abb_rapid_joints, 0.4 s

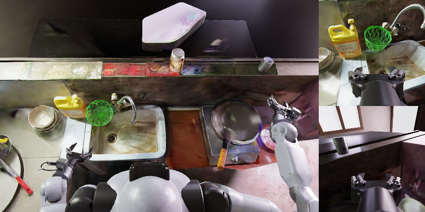R joints -134 14 93 92 100 -11 14, 499 -733 286, 81 -42 -41, -50 -86 -11, 76. L joints 120 -71 -71 -136 -26 30 27, 300 346 146, 79 -17 -59, -24 -97 -3, 90. Camera -5 2 1240, 44 -6 -90, -4 -100 5
T_ROB_R: MoveAbsJ [-133.7,14.0,92.6,92.2,100.1,-10.9,14.2], vmax, fine, tool0;
T_ROB_R: g_MoveTo 75.8;
T_ROB_L: MoveAbsJ [120.4,-70.8,-71.5,-135.8,-25.6,30.3,27.0], vmax, fine, tool0;
T_ROB_L: g_MoveTo 89.8;

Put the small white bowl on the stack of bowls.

T_ROB_R: MoveAbsJ [-133.8,16.9,85.9,83.6,104.4,-9.6,7.8], vmax, fine, tool0;
T_ROB_R: g_MoveTo 63.5;
